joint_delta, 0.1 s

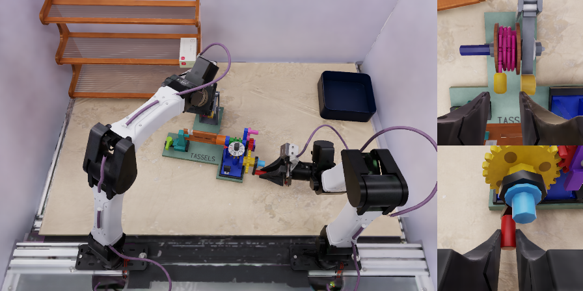R joints 1 99 20 38 -75 -39, 254 -142 45, 18 97 -17, 98 -18 -1, 15. L joints -33 116 103 -43 -13 -17, 433 57 142, 57 -11 -81, -19 -98 -1, 34. Camera -154 12 966, 48 -1 -88, 0 -100 1

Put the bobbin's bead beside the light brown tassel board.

R500500500500500500485 L506513501516498503499
